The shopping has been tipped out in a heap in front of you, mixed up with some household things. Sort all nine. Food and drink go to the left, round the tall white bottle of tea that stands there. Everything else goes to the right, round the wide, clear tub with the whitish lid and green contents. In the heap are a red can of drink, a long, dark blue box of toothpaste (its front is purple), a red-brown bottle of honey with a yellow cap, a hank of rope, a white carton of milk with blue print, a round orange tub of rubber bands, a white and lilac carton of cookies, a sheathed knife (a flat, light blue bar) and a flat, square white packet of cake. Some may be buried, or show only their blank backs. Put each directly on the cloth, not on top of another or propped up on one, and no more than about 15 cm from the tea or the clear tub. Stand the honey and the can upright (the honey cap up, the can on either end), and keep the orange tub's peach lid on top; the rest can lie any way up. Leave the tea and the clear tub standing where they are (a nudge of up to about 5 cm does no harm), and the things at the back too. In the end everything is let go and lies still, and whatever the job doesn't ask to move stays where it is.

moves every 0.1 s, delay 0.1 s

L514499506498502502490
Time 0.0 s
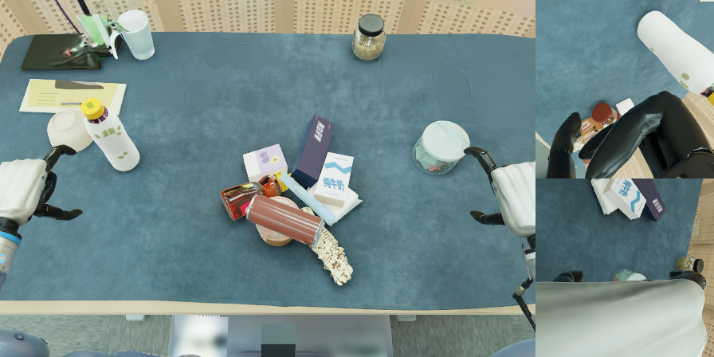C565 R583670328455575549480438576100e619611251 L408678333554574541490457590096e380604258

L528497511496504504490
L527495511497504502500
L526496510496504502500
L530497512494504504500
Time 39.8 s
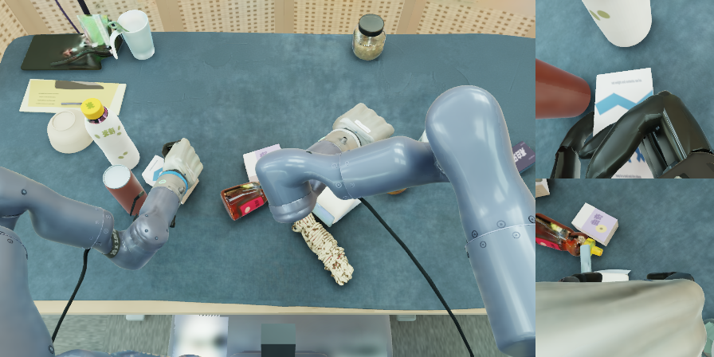C565 R527681354462586533566500575052e548603306 L439717356447585505548525584062e414623300

R488514485
R487518481
R484522477
R489515484
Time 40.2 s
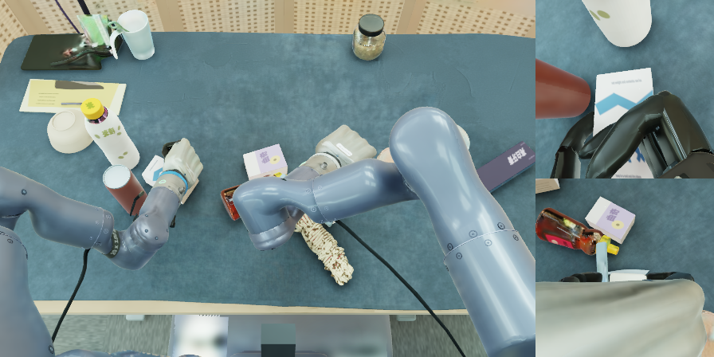C565 R521687348462586533566500575052e541608304 L439717356447585505548525584062e414623300

R492513491
R493514495
R493514495
R494511496e491502496
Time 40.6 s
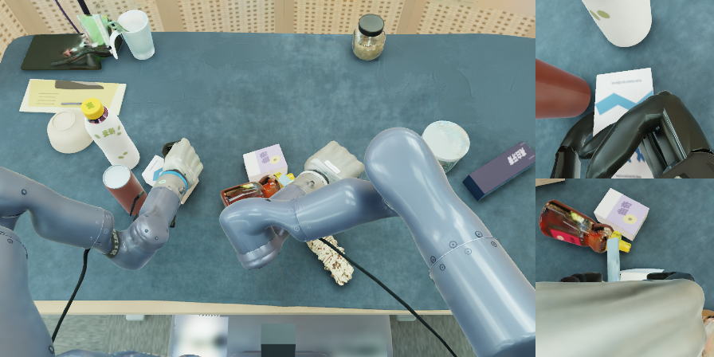C565 R518693344462587533566500575052e537613302 L439717356447585505548525584062e414623300

R495509497e491500497
R497508497
R497507497
R497506497
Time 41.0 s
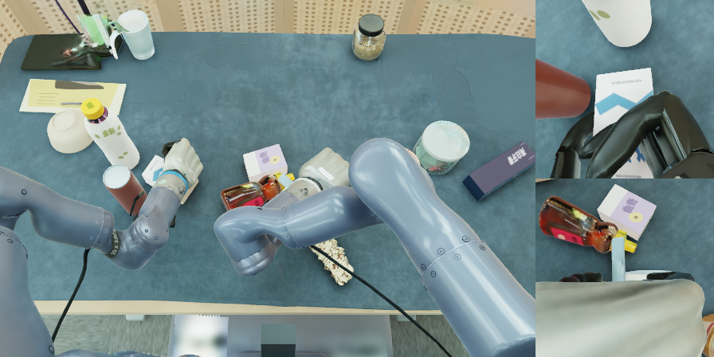C565 R516697343462587533566500575052e533615300 L439717356447585505548525584062e414623300

R497506497
R497506498
R498503499 L500500500500500500529
Re497494500 L500500500500500500529
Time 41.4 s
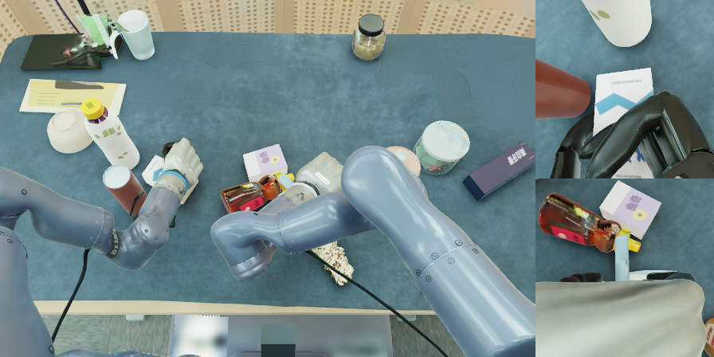C565 R514699342462587533566500575052e531616299 L439717356447585505548525584062e414623300

Re497493501 L500500500500500500519
L501500499500500500506
hold
hold
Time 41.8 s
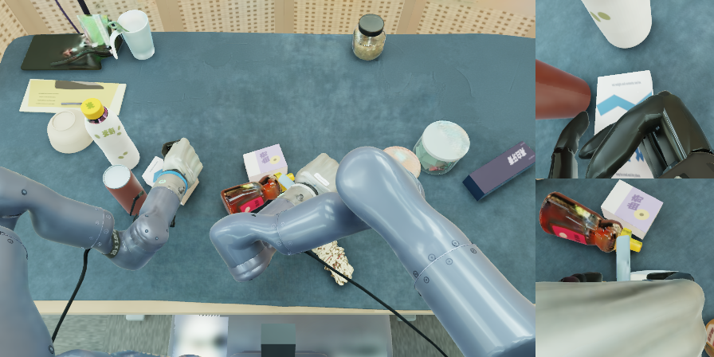C565 R514699342462587533566500575052e530615299 L439717356447585505548525584080e414623300

hold
hold
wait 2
R497514505500500501500
R493527511
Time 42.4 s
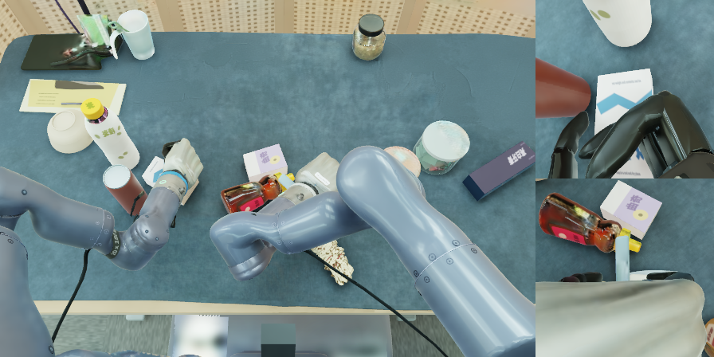C565 R514700343462586534567500574052e530617298 L439717355447585505548525584080e414623300

R491530507
R491526505
R494519503
R495513501
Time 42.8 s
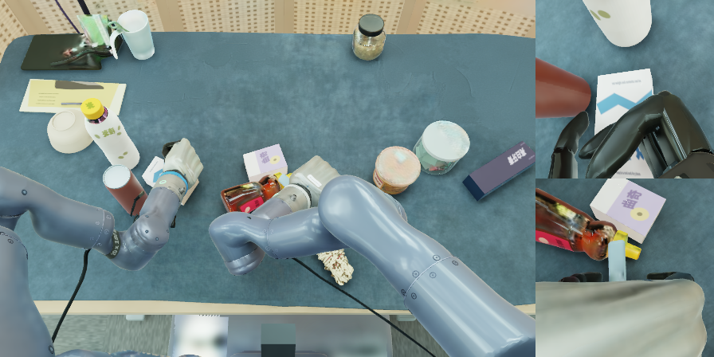C565 R511710346462586533567501574052e527623294 L439717355447585505548525584080e414623300

R497506500500499500460
R498503499500499501460
R500501500500500500479
R500500500500500500484e497497499
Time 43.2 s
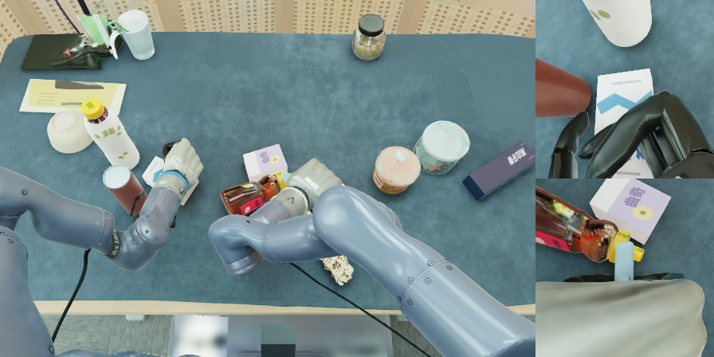C565 R511712347461586533567501575020e525625292 L439717355447585505548525584080e414623300

R499501499500500500484
R500501499500499500484
R500489500
R501477500
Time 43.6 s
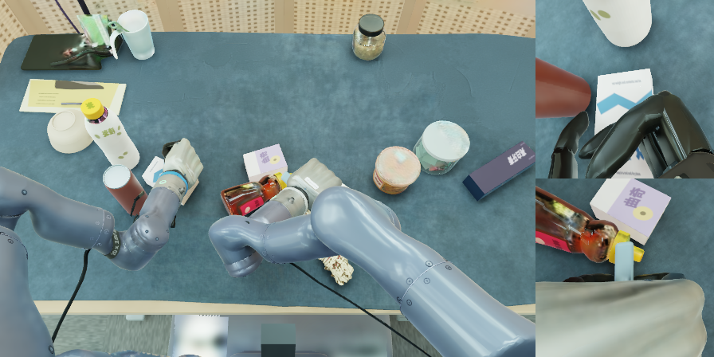C565 R510712346461586533566501575020e525623293 L439717355447585505548525584080e414623300

R501462503
R501456501
R501472502
R501491501
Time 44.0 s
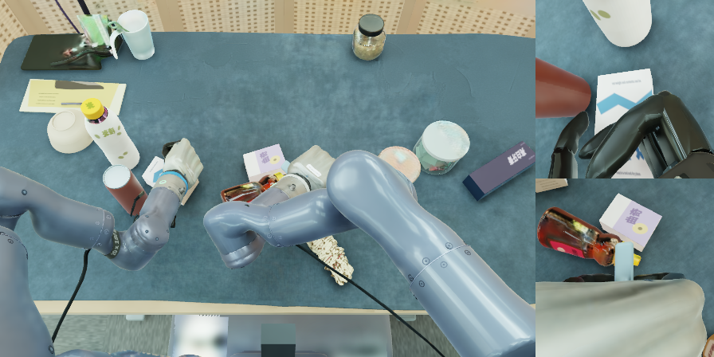C565 R511697347461586534566501575020e528614298 L439717355447585505548525584080e414623300

hold
hold
hold
R506489509499499498490
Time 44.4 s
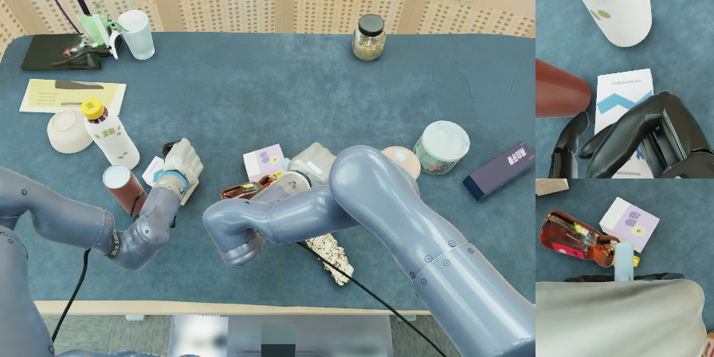C565 R511697346461586533566501575020e529613299 L439717355447585505548525584080e414623300

R511478518499497497490
R510479518
R513481516500497499490
R517479518499495498490
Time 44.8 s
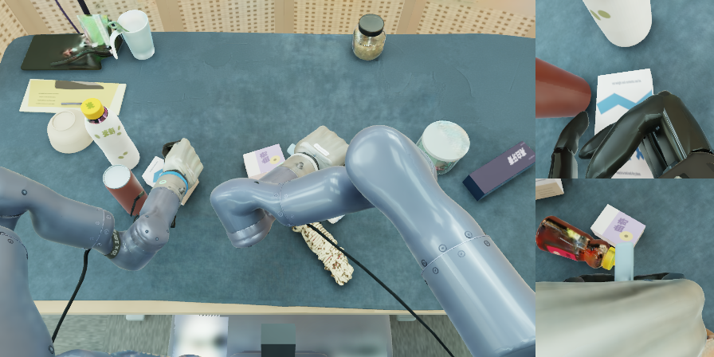C565 R515690352462588529562501578020e534606302 L439717355447585505548525584080e414623300

R520474523500495498490
R511485513
R517489510500497499490 L505489500
R526489509498495498490 L511477500500499499500
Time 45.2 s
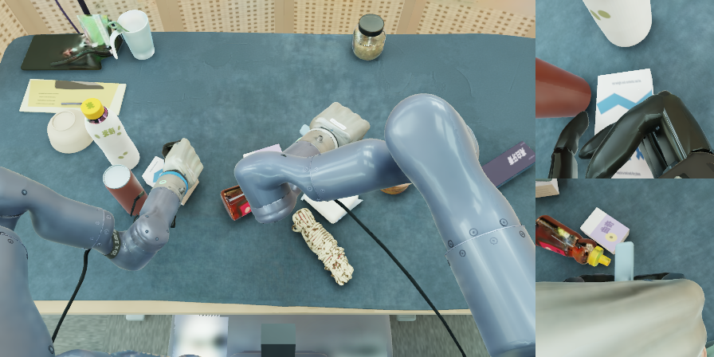C565 R521683358462589526557501582020e543598305 L439716355447584505548526584080e414622301

R534484514500495497490 L514470502
R534489510500494497490 L515477504501494496500
R536494505499494497490 L518485506500490493500
R537496503499494497490 L520489506500490492500
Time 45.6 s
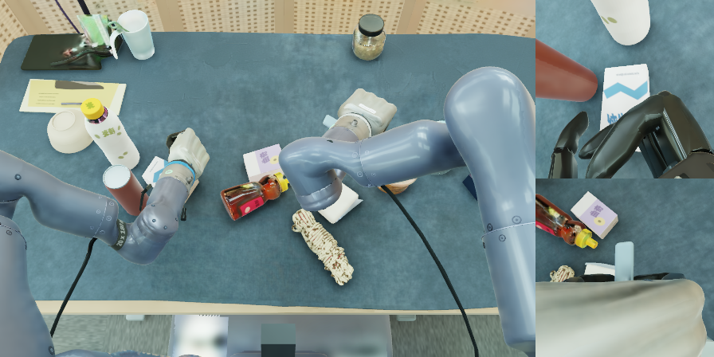C565 R533678361463590523551499586020e554593307 L445707355450587502544523587080e416618303

R523497502499497498490e525496499 L513494504500494495500
R523499500499497498490e526497498 L511496504500493496489
R529500499499495499490 L513495505500490494489
R539500499499494497490 L518494506500490492500
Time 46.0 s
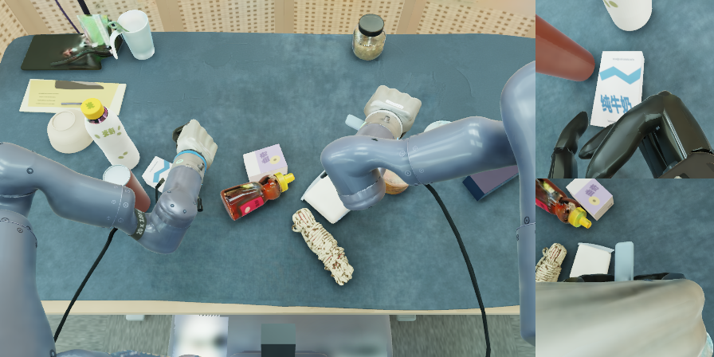C565 R546678361464591518545499590020e567590305 L452705357459591495534520592075e420618305

R524500499499496498490 L510496504500494495500
R523502498499497499490 L510497504500494495500
R530504497499495498490 L512497505500490493500
R540504496499495497490 L516495506500489492500
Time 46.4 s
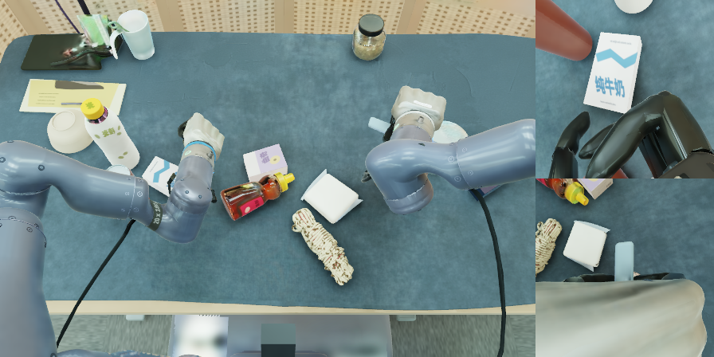C565 R556678360465592515539499592020e577587302 L456703358466594490526519595075e424619306

R523502497499497498490 L509497503500494496500
R521507494499497498490 L509497503500494495500
R525514491499495499490 L512497504499490493500
R535517488498496498490 L515496506500489492500
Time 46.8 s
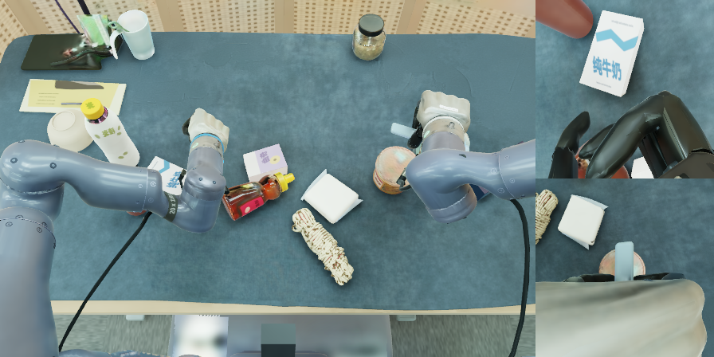C565 R566680358466593513533499594020e585586298 L460702359476596486516518597075e427620307

R521510493499497498490 L509498504500494495500
R514514490499498499490 L508498503500494496500
R515522485499496499490 L513497505500491494500
R520530480498496498490 L516496505500490492500
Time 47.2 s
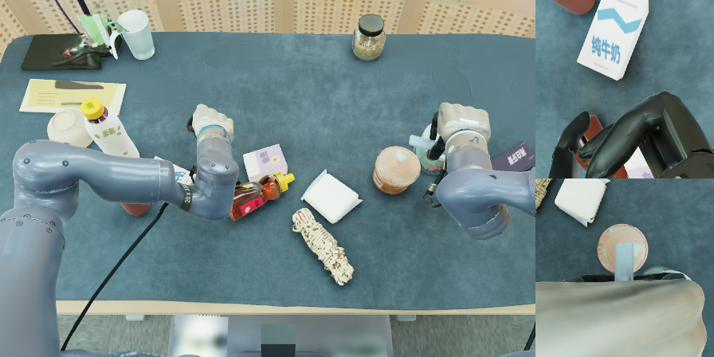C565 R576687353468594510528499596020e593589295 L466701361487598483505518598075e432620307

R511519488 L509497503500494495500
R508519488 L508498503499493496500
R509525486 L513498505499490493500
R513534480 L517497506500489492500
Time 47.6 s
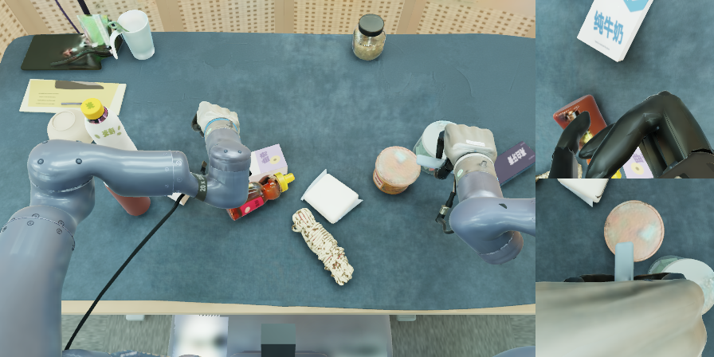C565 R580696348469595509526500597020e597596292 L471700362498598481494519598075e436621308

R508520488 L509498503500494496500
R506521490 L510499503500494495500
R506527491 L514499504500491493500
R507533486 L516498505500491493500
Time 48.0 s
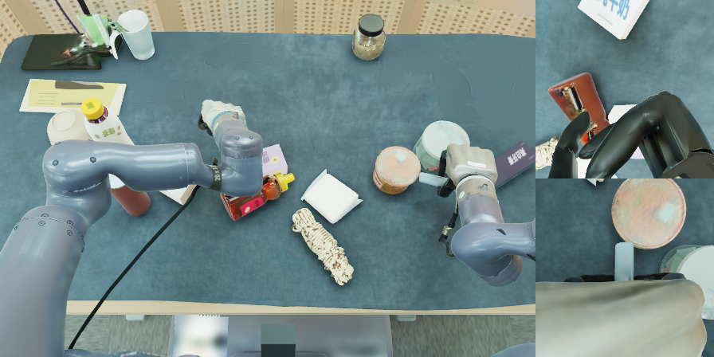C565 R583706343469595509526500597020e598605291 L476700363509598481485520597075e441621308

R504523491 L511499503499493496500
R502518495 L508502502499494496500
R501517498 L508505502500494496500
R500517497 L508506501500495496500
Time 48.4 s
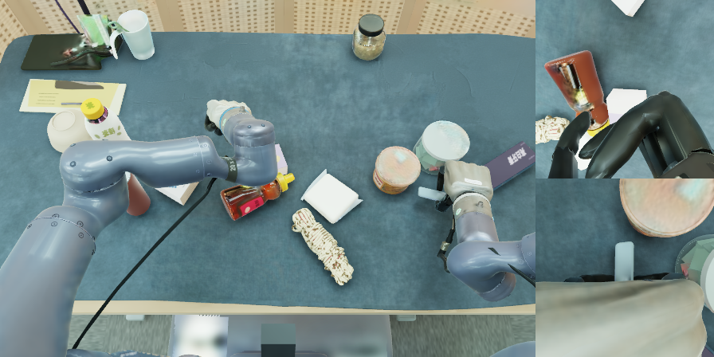C565 R584713342469595509526499597020e598613289 L479700364516597481478522595075e445622308

R500514497 L507505501500497497500
R500511498 L505504501500497498500
R500509498 L505503501500497498500
R499509498 L505503501500498497500
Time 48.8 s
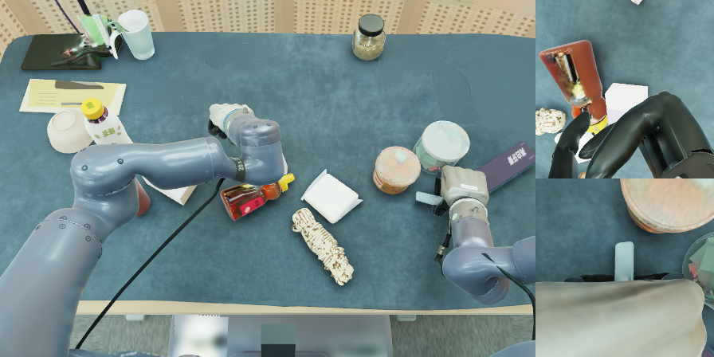C565 R584718341469595509526500597020e597617289 L482702364520596482473524593075e448623307

R500509498 L504503501500498497500
R500509498 L503503501500497498500e504496502
R500507498 L502502501e505495502
R499505498499500500528 L501499502
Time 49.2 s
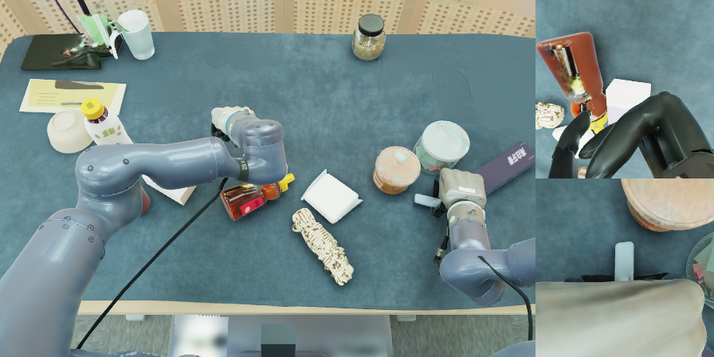C565 R585721341469595509526500597020e597619288 L483704364524595482471525592075e449623307

R500503498499500500528 L499499502
R500502498500500500518 L500499502
R500501499500500500506 L500499502
R500501499 L500499502
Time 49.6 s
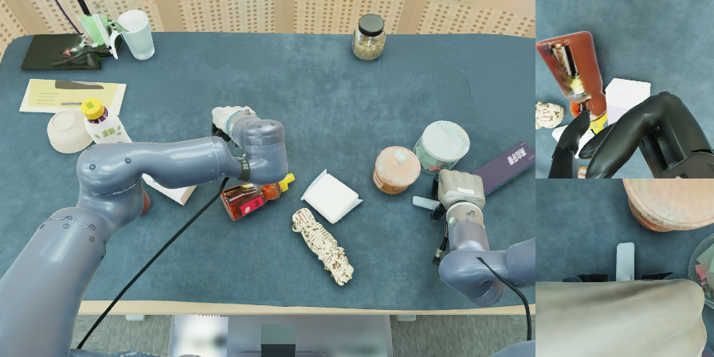C565 R584721341469595509526500597037e597620288 L483704364523596482471525593075e450623307

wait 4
L502513499
L505526497
L506529494
L505524495
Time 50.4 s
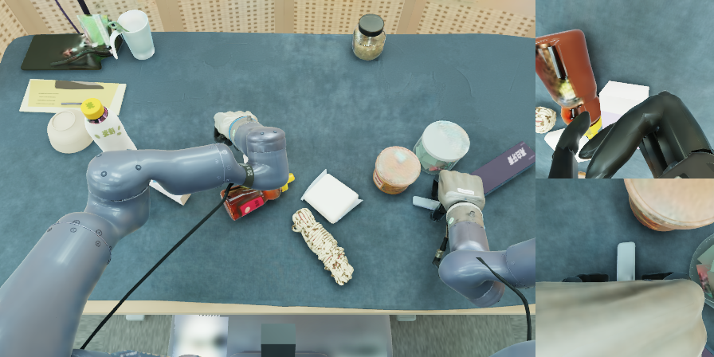C565 R584721341469595508526500597037e597620288 L484710364524595483471524592075e452625306

L503516497
L502511497
L502509497
L502510497e507498500
